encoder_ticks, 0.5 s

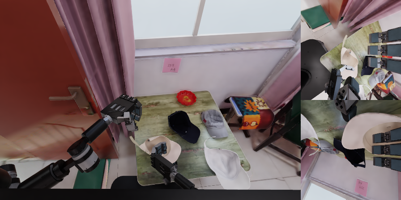R joints 98 -98 -87 -17 148 37 105, 374 -132 127, 59 -73 -35, -81 -54 -25, 75, tips -113 -54 138, -130 -138 137, -106 -158 137, -82 -178 129. L joints -84 -65 -57 113 -138 31 -61, 436 81 439, -22 -15 -96, 96 12 -23, 55, tips -111 62 134, -117 124 136, -93 143 135, -69 162 127. Torso joints 23. Base. Camera 43 -2 1076, 66 1 -75, 1 -100 0
3164,938,1060,1859,3734,2472,3240,75,-113,-54,138,-130,-138,137,-106,-158,137,-82,-178,129,1096,1304,1396,3338,479,2406,1352,55,-111,62,134,-117,124,136,-93,143,135,-69,162,127,23,0,0,2048

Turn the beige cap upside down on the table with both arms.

3152,924,1072,1888,3754,2502,3194,74,-113,-54,138,-131,-139,137,-106,-158,137,-82,-179,129,1096,1304,1396,3338,479,2406,1352,55,-112,62,134,-118,124,137,-93,143,135,-69,162,127,23,0,0,2048
